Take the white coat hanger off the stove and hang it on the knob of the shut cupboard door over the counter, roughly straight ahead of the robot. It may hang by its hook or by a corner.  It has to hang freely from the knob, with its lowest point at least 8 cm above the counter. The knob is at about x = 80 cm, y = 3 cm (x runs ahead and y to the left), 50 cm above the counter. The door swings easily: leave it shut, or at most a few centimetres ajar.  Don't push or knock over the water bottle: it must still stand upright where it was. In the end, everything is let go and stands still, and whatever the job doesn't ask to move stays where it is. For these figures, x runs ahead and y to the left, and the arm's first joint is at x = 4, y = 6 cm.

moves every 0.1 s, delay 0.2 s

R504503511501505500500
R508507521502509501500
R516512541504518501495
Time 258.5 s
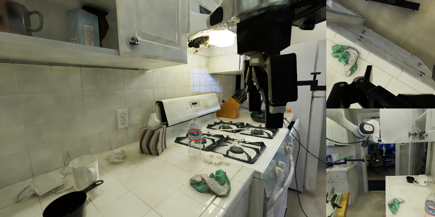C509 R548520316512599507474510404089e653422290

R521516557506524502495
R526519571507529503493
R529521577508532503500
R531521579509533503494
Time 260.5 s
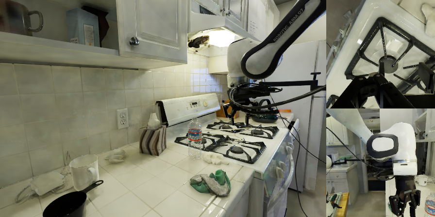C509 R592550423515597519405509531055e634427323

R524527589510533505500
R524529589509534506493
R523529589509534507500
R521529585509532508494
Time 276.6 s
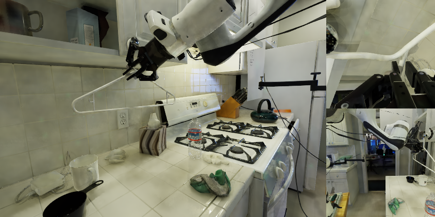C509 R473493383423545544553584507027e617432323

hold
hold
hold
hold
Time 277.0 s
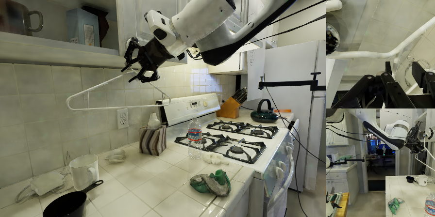C509 R473493383423545544553584507037e617432323

hold
hold
hold
hold
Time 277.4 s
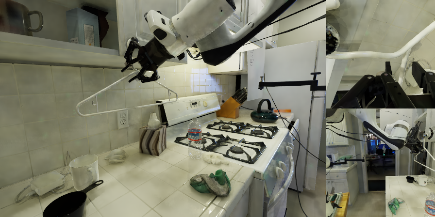C509 R473493383423545544553584507037e617432323

R507497496
R514494492
R527489482
R540485474
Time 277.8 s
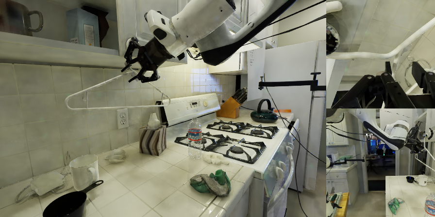C509 R473493382423545544553584506037e618431321

R550484466
R557485461
R555489464
R550493467
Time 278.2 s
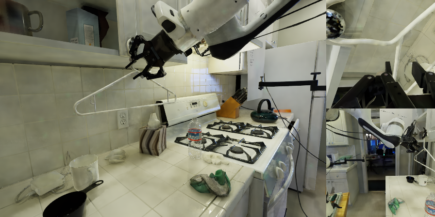C509 R481490375422545544553585506037e624427315

R538497478
R526499487
R516500494
R511501497
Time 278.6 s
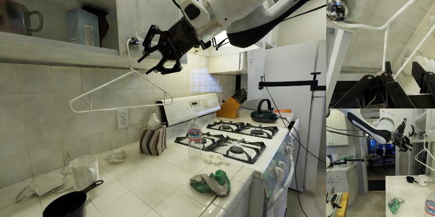C509 R491488367423545545553585506037e632424307

R508501499
R507500499
R507498499
R505497499
